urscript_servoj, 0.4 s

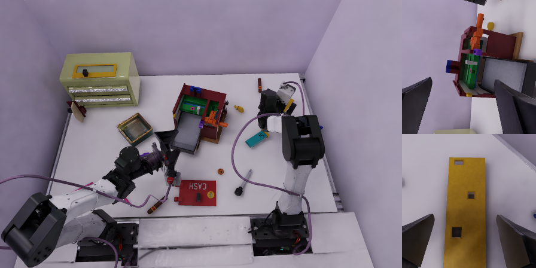R joints 2 118 64 24 39 20, 505 -388 52, 68 -61 -40, -66 -75 1, 86. L joints -38 67 19 41 24 76, 265 53 191, 46 -88 -10, -30 -5 -95, 86. Camera -156 -6 958, 51 -3 -86, -4 -100 1
servoj([0.0270, 2.0671, 1.1085, 0.4121, 0.6824, 0.3509]) # right
rq_move(2) # right
servoj([-0.6603, 1.1646, 0.3308, 0.7242, 0.4255, 1.3187]) # left
rq_move(2) # left

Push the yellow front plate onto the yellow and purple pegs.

servoj([0.0263, 2.0668, 1.1082, 0.4300, 0.6908, 0.3428]) # right
rq_move(4) # right
rq_move(1) # left
